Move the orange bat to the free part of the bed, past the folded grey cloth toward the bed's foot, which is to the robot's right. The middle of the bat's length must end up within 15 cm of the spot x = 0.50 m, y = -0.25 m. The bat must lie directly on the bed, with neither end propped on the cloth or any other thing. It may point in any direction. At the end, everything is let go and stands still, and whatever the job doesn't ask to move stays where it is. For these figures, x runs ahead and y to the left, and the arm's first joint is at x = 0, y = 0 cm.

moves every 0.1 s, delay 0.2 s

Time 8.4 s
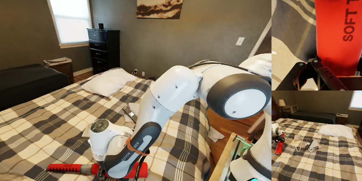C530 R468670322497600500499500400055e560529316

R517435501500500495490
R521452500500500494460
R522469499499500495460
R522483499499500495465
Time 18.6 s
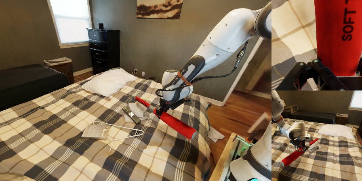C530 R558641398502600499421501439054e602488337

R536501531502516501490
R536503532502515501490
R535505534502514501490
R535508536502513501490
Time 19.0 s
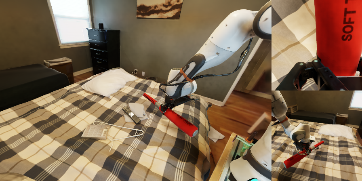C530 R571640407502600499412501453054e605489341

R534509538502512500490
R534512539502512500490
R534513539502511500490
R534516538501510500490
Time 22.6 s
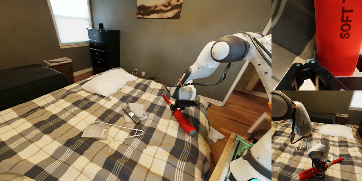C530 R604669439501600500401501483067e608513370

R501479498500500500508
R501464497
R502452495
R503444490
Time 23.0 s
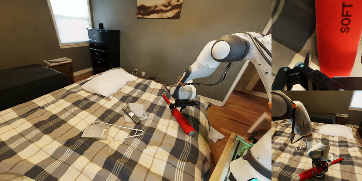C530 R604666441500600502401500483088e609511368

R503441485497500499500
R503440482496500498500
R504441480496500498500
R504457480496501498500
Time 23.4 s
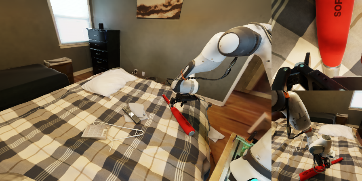C530 R603652444499600504402500482088e610503363

R505473480496501498500
R506487480496502497500
R507496481496502497500
R506498483496502497500
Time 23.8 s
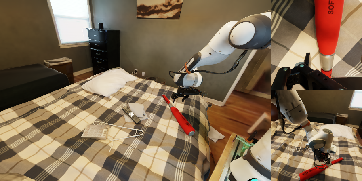C530 R603641443498600503402499482088e612497357

R505497485496502497500
R504495488497501498500
R502494493
R501495496
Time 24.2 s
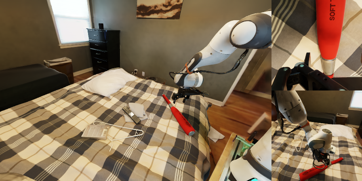C530 R604642440501600500402501482088e612496356

R501497498
hold
hold
R500502501
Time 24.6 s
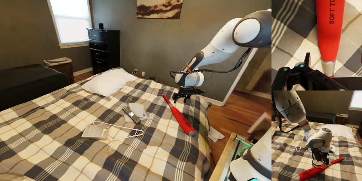C530 R604640438501600500401501483088e612495355

R499502502
R499502502
R499502502
R499502502
R499502502
R499502502
R499502502
R499502502
R499502502
R499502502
R499502502
R500502502
R500501502
R500501502
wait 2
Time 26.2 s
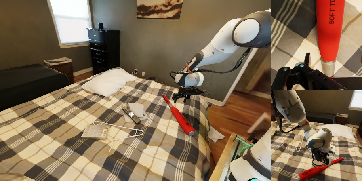C530 R604641438501600500402501483088e612495355

done
